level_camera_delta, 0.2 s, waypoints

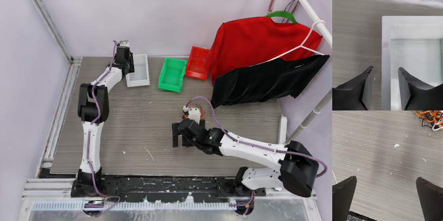R 72 871 362, -28 75 60, 96 18 22, 89. L -222 905 792, -9 60 79, 99 0 11, 35. Camera 961, -1 87 50, 100 1 0

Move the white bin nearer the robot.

R500500500500500500500 L500500500500500500495
